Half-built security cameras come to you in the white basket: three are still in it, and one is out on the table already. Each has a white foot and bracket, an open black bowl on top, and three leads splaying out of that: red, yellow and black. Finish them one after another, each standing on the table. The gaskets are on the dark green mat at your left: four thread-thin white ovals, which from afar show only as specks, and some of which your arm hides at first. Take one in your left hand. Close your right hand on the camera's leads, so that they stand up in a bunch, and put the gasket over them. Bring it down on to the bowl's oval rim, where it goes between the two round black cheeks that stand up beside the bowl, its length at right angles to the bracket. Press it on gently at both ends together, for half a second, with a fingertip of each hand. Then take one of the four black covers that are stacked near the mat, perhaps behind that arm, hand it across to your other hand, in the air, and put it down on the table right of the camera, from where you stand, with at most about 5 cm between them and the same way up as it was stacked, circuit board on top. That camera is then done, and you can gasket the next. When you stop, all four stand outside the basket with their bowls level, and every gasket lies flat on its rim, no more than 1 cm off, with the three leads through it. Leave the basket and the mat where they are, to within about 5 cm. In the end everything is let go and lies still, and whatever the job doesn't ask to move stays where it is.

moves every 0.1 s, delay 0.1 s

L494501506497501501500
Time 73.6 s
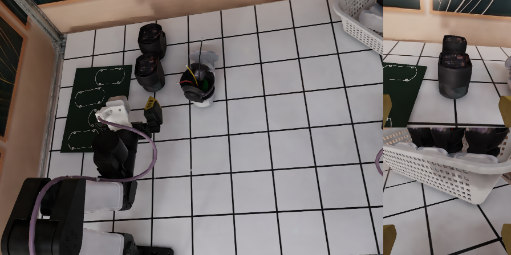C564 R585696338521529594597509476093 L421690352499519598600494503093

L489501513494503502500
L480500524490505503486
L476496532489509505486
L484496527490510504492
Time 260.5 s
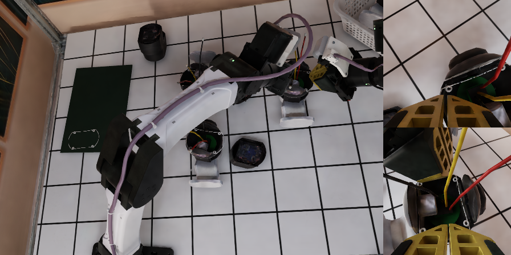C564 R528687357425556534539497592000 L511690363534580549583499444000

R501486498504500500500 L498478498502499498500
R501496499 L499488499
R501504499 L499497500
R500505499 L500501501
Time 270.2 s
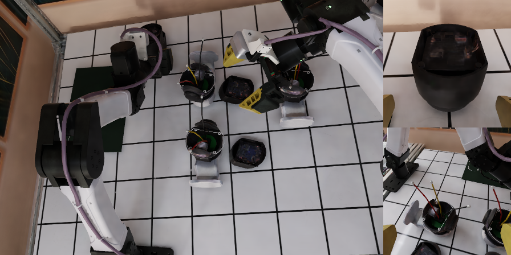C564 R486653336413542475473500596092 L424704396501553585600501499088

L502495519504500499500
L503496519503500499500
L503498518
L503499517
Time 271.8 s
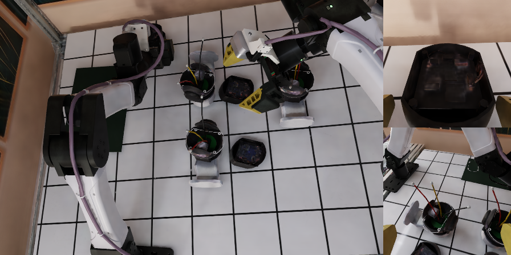C564 R486653336413542475473500596092 L425704404501549587600500499088

L500501499499500499460
L500501499499500499460
L501495500501500499471
L501489500502500499481
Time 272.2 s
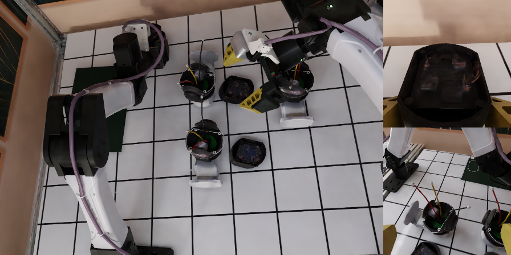C564 R486653336413542475473500596092 L425704404501549587600500499061

L501477501504500499481
L501464502507500499481
L504453488506507499490
L507441475506514499490
L511431460505521499490
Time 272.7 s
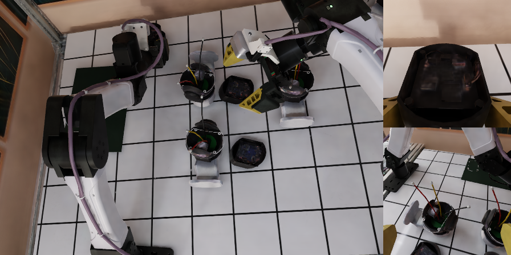C564 R486653336413542475473500596092 L425701403503549587600500497061

L512434451503526500490
L514445446500529502490
L518456442497531502490
L523465437496533503490
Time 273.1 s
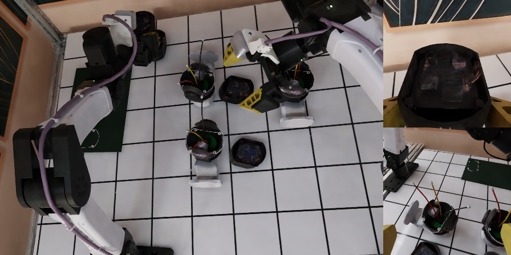C564 R486653336413542475473500596092 L427678393520543588597499478061

L525469434495534502490
L527476436495532502490
L528482439495530502490
L526486446496526501490
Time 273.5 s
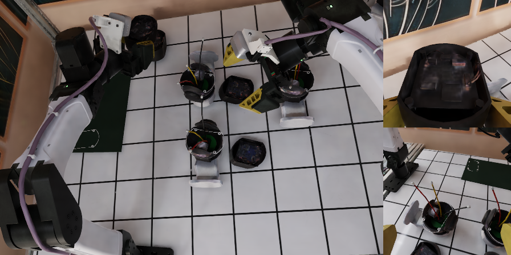C564 R486653336413542475473500596092 L432667378542545579588501453061

L527485447497525501490
L527482447499524500490
L526479450500523500490
L529478449501524500490
